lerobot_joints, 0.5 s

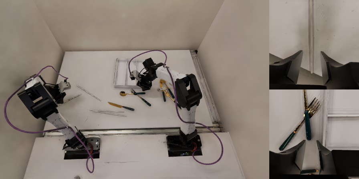R joints 26 115 85 -44 -25 -56, 359 -75 69, 4 50 -86, 100 -7 0, 25. L joints 38 110 76 -60 25 98, 292 485 55, 22 -37 -90, -86 -52 0, 40. Camera -186 10 954, 52 -2 -86, -3 -100 1
{"right_j1.pos": 26.4, "right_j2.pos": 115.4, "right_j3.pos": 85.4, "right_j4.pos": -43.9, "right_j5.pos": -25.4, "right_j6.pos": -55.6, "right_grip.pos": 31, "left_j1.pos": 37.9, "left_j2.pos": 110.4, "left_j3.pos": 76.5, "left_j4.pos": -59.8, "left_j5.pos": 24.9, "left_j6.pos": 97.5, "left_grip.pos": 50}

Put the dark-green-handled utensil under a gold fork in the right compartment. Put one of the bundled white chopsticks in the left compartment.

{"right_j1.pos": 27.0, "right_j2.pos": 114.3, "right_j3.pos": 85.2, "right_j4.pos": -45.1, "right_j5.pos": -27.5, "right_j6.pos": -57.7, "right_grip.pos": 32, "left_j1.pos": 37.9, "left_j2.pos": 110.4, "left_j3.pos": 76.8, "left_j4.pos": -59.7, "left_j5.pos": 25.2, "left_j6.pos": 97.4, "left_grip.pos": 50}
